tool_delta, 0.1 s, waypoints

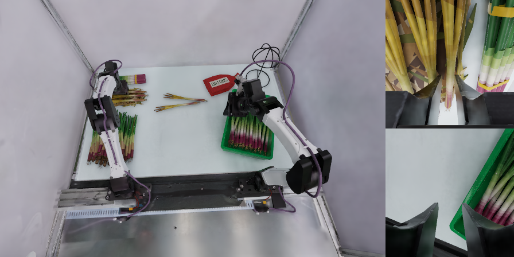R 158 772 475, -40 75 53, 92 34 21, 34. L -396 933 721, -19 91 37, -4 -38 92, 19. Camera 963, -1 89 45, 100 1 0

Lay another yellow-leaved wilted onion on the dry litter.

R500500500501499501500 L499498455500498510515
